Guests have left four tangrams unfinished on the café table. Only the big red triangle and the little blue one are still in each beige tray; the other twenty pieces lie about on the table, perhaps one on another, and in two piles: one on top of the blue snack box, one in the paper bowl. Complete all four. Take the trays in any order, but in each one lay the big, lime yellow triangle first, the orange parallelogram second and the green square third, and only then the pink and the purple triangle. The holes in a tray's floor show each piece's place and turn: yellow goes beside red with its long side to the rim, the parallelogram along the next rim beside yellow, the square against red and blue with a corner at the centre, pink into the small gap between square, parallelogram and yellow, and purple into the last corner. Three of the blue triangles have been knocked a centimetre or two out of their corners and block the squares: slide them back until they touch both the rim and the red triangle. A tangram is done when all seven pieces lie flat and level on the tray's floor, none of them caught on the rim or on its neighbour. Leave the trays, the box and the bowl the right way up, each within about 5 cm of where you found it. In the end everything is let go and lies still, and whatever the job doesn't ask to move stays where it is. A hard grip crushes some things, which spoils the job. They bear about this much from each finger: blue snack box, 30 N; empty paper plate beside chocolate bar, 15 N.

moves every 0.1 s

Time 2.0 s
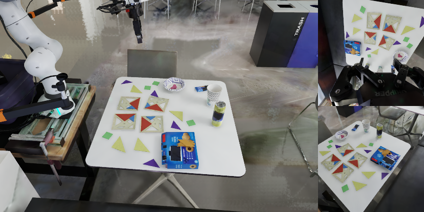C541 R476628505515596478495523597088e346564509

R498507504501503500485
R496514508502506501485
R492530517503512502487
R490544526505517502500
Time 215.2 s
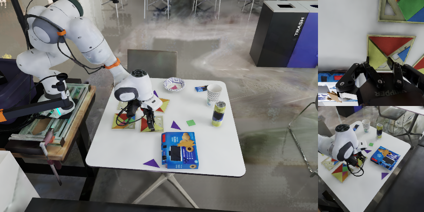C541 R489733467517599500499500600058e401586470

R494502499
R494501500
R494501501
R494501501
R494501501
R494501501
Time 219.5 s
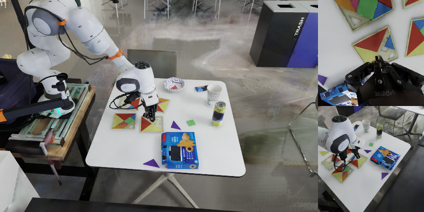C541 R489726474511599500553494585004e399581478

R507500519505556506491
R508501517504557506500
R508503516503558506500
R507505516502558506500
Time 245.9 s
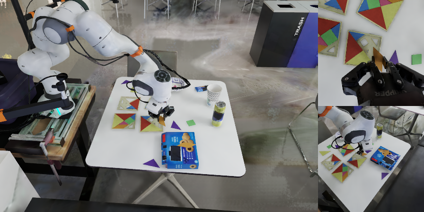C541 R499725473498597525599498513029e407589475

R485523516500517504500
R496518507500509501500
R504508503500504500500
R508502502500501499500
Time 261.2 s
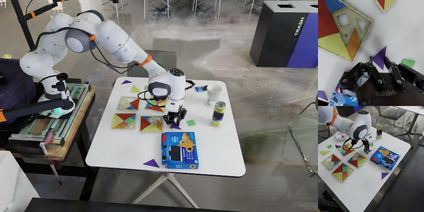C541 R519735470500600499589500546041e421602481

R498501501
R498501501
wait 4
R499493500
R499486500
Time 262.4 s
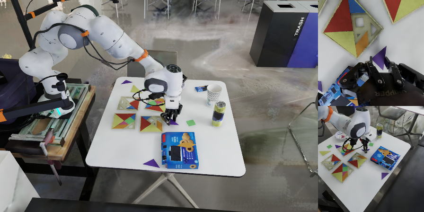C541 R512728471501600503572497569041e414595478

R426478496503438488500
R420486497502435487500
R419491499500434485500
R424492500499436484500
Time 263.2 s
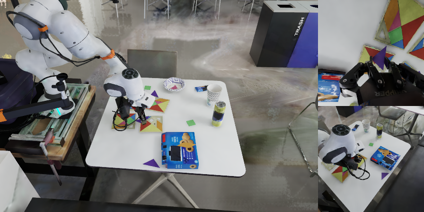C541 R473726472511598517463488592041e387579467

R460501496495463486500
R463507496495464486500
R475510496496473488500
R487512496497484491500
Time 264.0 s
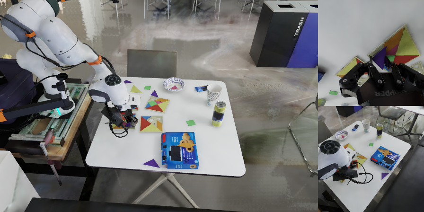C541 R459731472514597519430496571041e380579462

R511496495498499495500
R510496494498500495500
R508497495499500496500
R505498496
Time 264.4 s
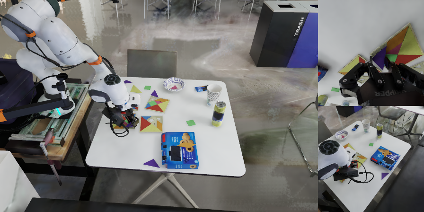C541 R461731471517597518430499571041e381579462

R503499498
hold
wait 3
R501501500
R501502501499500500500
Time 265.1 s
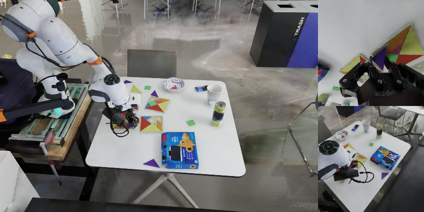C541 R462731471518597518429500571041e381579462

R500503501
R500503501
R498502500
R496501499
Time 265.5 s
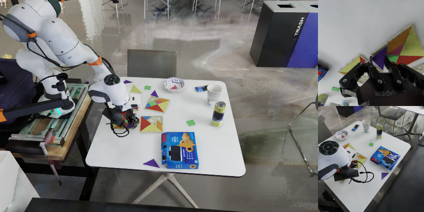C541 R462731471518597517429501570041e382580462

R494501498
R492501498
R492501498
R491501498
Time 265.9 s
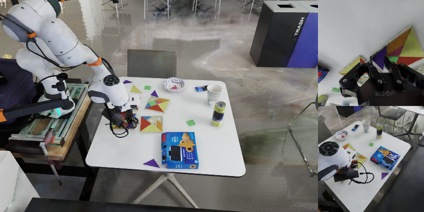C541 R461732470518597517429501571041e381580462

R492500499
R493500499
R494500500
R494500500
R494500500
R494500500
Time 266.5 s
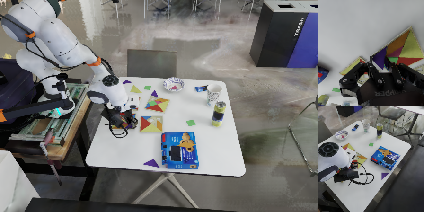C541 R460732469518597517430501571041e381580462

R494500500
R495500501
R497499501
R499498502
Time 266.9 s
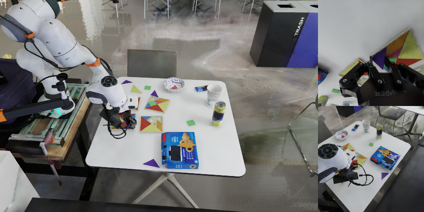C541 R459732469518597517430501571041e380580462

R501498501
R502498500
R502498499
R501498499
R501499499
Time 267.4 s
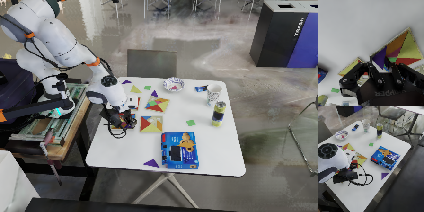C541 R459732470518597517429501571041e380580462

hold
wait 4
R500501500500502500500
R499501500
R498501499
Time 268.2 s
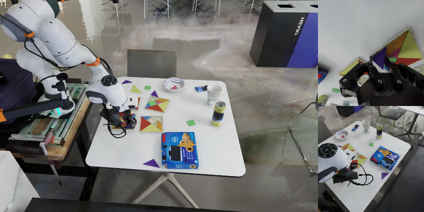C541 R459732470518597517430501571041e380579462

R498501499
hold
hold
hold
hold
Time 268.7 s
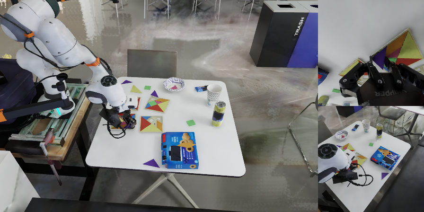C541 R458732469519597517430501572041e380579462

hold
hold
hold
hold
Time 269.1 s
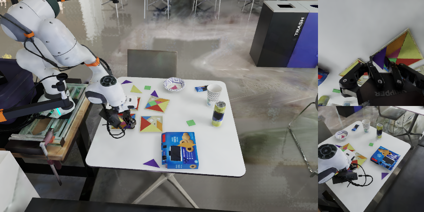C541 R458732469519597517431501572041e380579462

hold
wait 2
R500500500500500500507
R501500500500500500508
R501500501500500500507
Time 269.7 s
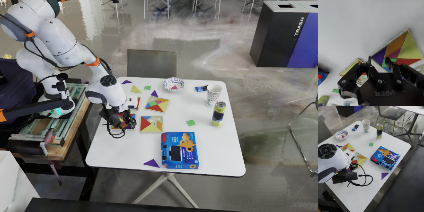C541 R458732469519597517430501572048e380579462

R501500500
hold
hold
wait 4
R504494500500500500513
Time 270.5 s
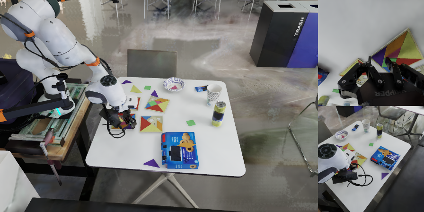C541 R458732469519597517431501572049e380579463

R507488500500500500513
R524484502500503502511
R539481503499505504500
R556484504499508506500
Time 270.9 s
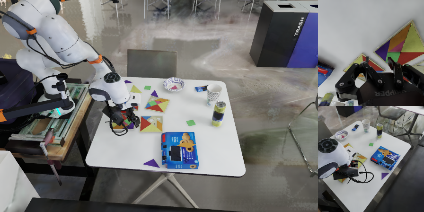C541 R465728470519597515434501575061e382578465

R568486507498510508500
R575492507498512508500
R578498506499512509500
R578504505499513509500
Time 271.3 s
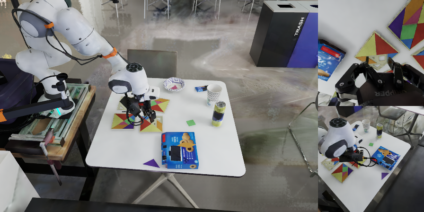C541 R487722473515598509443501582061e393580471

R578511502500513509500e555539499
R578516500500513509500
R578519499499513509500
R579521499499513509500
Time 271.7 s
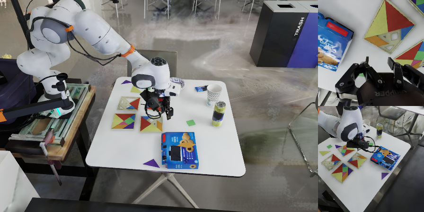C541 R510720476511599505454500589061e407589475

R579522498498514510500
R579527496498514510500
R580532494497514509500
R569541492497512508500
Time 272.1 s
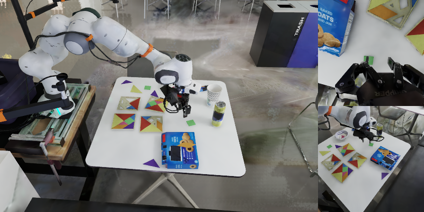C541 R533720480506600502466500594061e421603479

R558550489497510508500
R536552486498507507500
R520550482498505505500
R507540480498503504500
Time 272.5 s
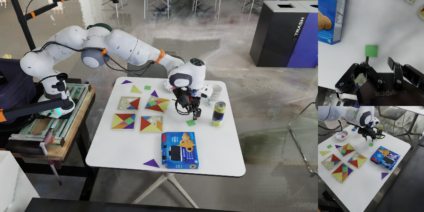C541 R545729482504600502471499596061e430620483

R500529479498501504500
R496521480498501504500
R494517482498500505500
R492517484498500505500
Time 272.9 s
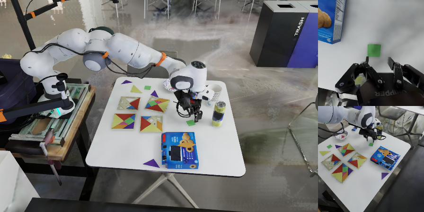C541 R546730481503600501472500596061e432623483

R492519485498500505500
R494518487499500503500
R496514490
R498507494
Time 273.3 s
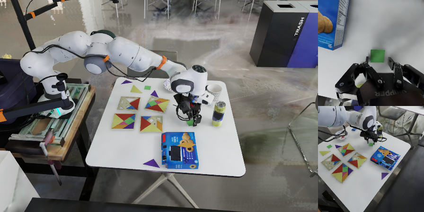C541 R545735477500600500472500596061e432627483

R499500497
R500500500
hold
hold
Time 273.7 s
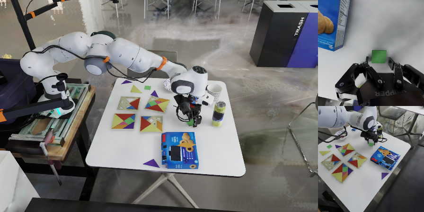C541 R545736477500600500473500596061e433628483

hold
hold
R499499501
R500497501
R499497501
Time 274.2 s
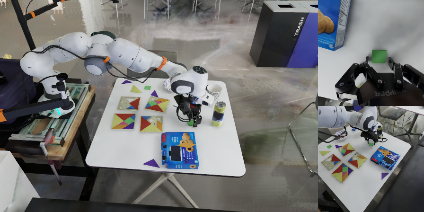C541 R545736477500600500472500596061e433628482

R499497501
R499497501
R499497501
R499497501
R499497501
R499497501
R499497501
R499497501
R499497501
R499498501
R499498500
hold
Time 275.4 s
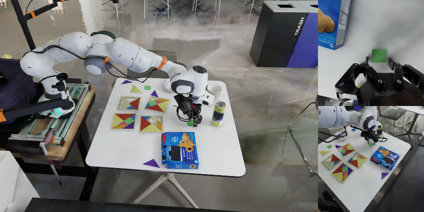C541 R545735477501600500472500596061e432627482

hold
R498500501
R498501501
R498501501
R498500501500501501477
R499500501500501500477
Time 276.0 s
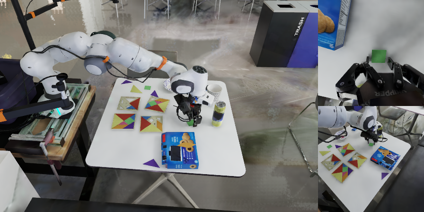C541 R545735477500600500472500596054e432627482

R499499500500501500480
R499500501500501500489
hold
hold
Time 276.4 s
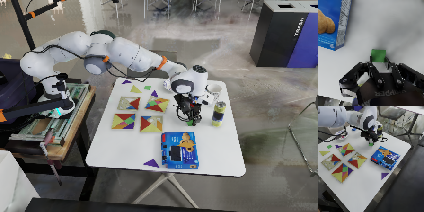C541 R545735477500600500472500596041e432627482

hold
hold
hold
hold
hold
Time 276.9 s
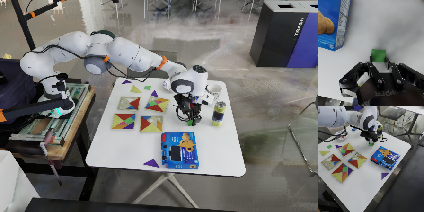C541 R545735477500600500473500596041e432626482

R501494500
R501487500
R490474501501497498500
R478463502502494497500
R458464504504489495500
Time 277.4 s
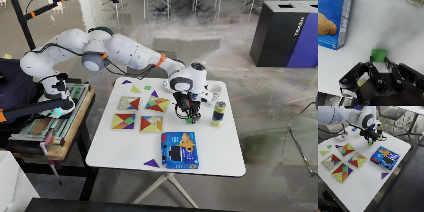C541 R543730478502600501471499596041e429620480

R439468506506484493500
R424479507507481491500
R413488509507479490500
R403498514506478491500
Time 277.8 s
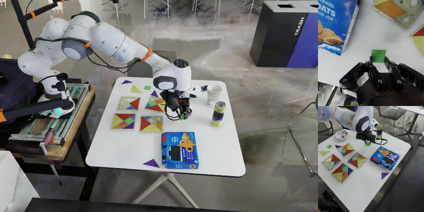C541 R528722478512599510457496590041e417601472

R399504519506477491500
R404505520505477489500
R414500515504478487500
R432502509502482487500
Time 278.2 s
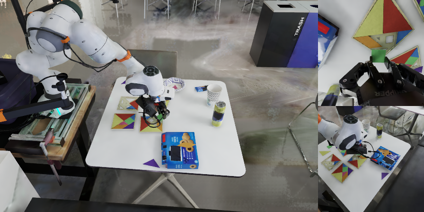C541 R499727483517596520439494579041e402590465

R447506506501485488500
R473507504500489491500
R493506504499492493500
R509499502498493494500e504501502
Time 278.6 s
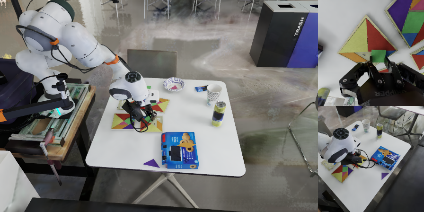C541 R486731484520595524433496574041e395587462

R515496501498494495500
R516495499498495495500
R516495499498495496500
R516495499498496496500
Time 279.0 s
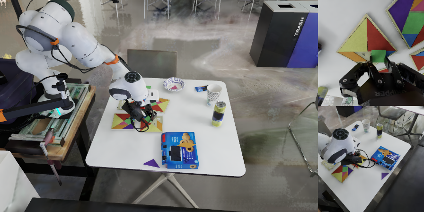C541 R485732485521595524431497573041e395587462

R516495498498496496500
R515495498499497496500
R513496497499499497500
R509497497
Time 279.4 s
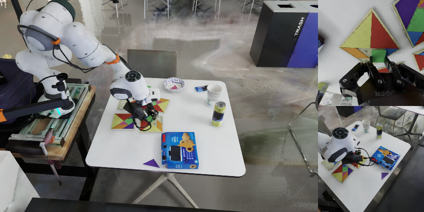C541 R488731485523594523429500571041e396587462

R505499498
R502500499
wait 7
R500502501
R500503500
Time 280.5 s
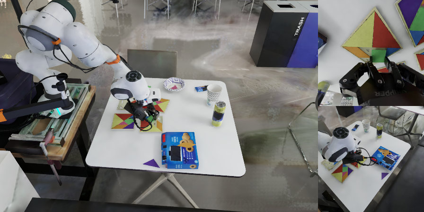C541 R489730484524594523430500571041e396588462

R500503500
R501503499
R501503499
R501502500
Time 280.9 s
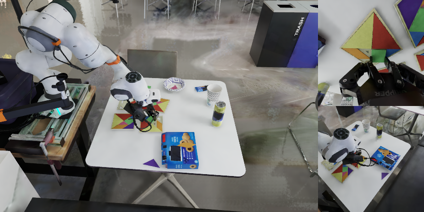C541 R489731484523594523430500571041e397588462

R500502500
R499501500
R498501500
R497501500
R496501500
R496501500
R496500500
R496500501
R496500501
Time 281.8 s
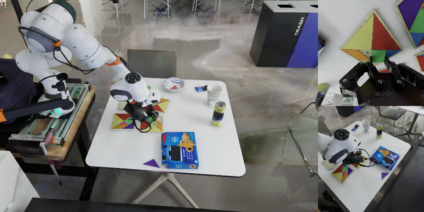C541 R488732484524594524430500571041e397589462

R496500501
R497500500
R498499499
R498499499
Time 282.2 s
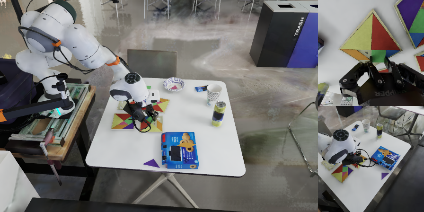C541 R488732484524594524430500571041e397589462

R498499499
R498499499
R498499499
R498499499
R498499498
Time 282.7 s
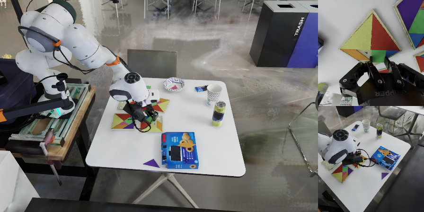C541 R488732484524594523429500571041e397588462

R499499499
hold
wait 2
R500499499500500500507
R500500500500500500507
